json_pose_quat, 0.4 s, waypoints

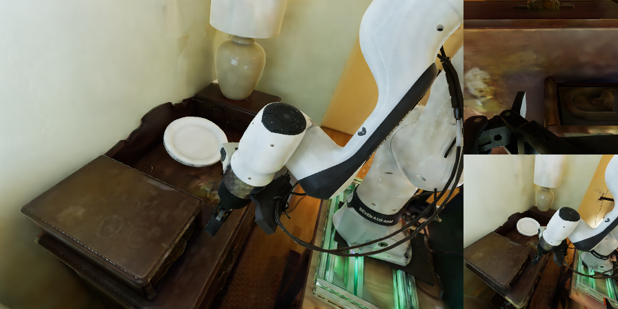R 363 246 108, 28 -1 -96, -1 100 -1, 89. Camera 225 557 604, 28 -71 -64, -89 -44 9
{"arm": {"position": [0.363, 0.246, 0.108], "rotation": [0.141, -0.006, 0.990, -0.005], "gripper": 0.089}}

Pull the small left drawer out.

{"arm": {"position": [0.369, 0.329, 0.076], "rotation": [0.195, -0.003, 0.981, 0.002]}}
